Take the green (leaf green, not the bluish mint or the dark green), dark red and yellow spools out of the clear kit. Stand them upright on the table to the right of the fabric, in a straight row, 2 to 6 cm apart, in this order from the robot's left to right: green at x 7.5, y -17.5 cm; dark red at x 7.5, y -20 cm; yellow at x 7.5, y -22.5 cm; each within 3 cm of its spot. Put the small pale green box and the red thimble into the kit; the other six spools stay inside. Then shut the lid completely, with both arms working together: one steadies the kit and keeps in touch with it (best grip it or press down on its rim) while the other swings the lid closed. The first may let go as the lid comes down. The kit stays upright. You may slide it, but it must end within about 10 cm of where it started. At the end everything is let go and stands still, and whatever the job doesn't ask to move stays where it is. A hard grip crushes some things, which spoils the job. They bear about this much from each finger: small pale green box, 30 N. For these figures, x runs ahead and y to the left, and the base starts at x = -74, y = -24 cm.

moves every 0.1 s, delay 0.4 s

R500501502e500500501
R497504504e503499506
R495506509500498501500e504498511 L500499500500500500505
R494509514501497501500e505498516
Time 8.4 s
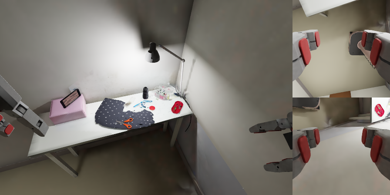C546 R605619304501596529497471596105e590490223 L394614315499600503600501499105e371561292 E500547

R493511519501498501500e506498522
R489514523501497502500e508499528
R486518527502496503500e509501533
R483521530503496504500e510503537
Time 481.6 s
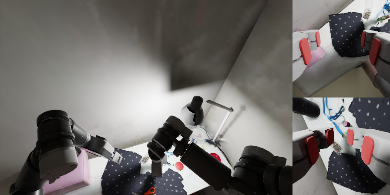C546 R517702320509596525494526404033e562601268 L456668315507598521593501463104e421613269 E500547

hold
hold
hold
hold
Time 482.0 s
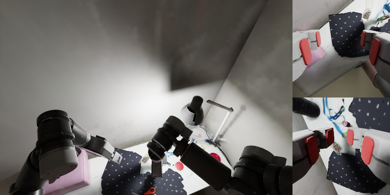C546 R517702320509596525494526404033e562601268 L456668315507598521593501463105e421613269 E500547

hold
hold
hold
hold
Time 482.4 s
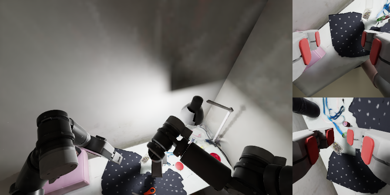C546 R517702320509596525494526404033e562601268 L456668315507598521593501463106e421613269 E500547

hold
hold
hold
hold
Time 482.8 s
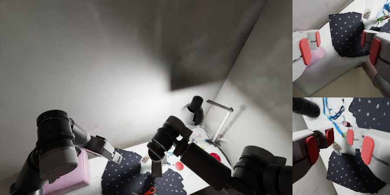C546 R517702320509596525494526404033e562601268 L456668315507598521593501463104e421613269 E500547

hold
hold
hold
hold
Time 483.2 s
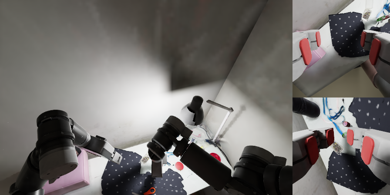C546 R517702320509596525494526404033e562601268 L456668315507598521593501463105e421613269 E500547

hold
hold
hold
hold
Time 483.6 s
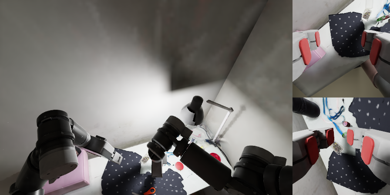C546 R517702320509596525494526404033e562601268 L456668315507598521593501463105e421613269 E500547

hold
hold
hold
hold
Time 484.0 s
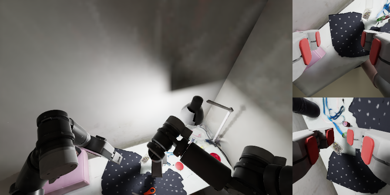C546 R517702320509596525494526404033e562601268 L456668315507598521593501463104e421613269 E500547

hold
hold
hold
hold
